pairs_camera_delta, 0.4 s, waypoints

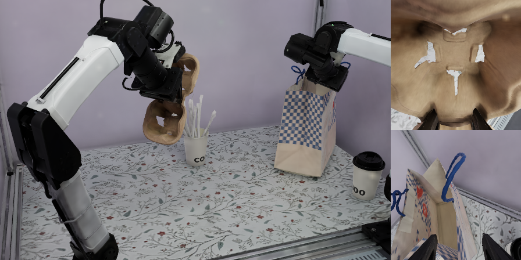R 400 -144 1341, 41 21 88, 78 42 -47, 52. L -55 -74 1036, 33 41 85, 88 19 -44, 33. Camera 721, 0 -92 -40

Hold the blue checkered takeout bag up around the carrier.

R: position x=-2 y=-32 z=+5 rotation rx=+7.6 ry=+3.6 rz=-1.7 grip=-11 | L: position x=+0 y=+0 z=+0 grip=-6
